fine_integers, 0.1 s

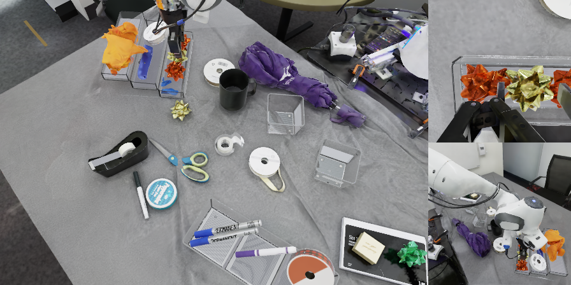R 510 -544 58, -2 2 -100, 73 69 0, 64. Camera 902 52 777, -31 -34 -89, -74 67 0
50983,-54427,5815,-12330,-28573,-164,6398

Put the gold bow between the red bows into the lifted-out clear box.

51564,-55084,5720,-12279,-28849,58,6382
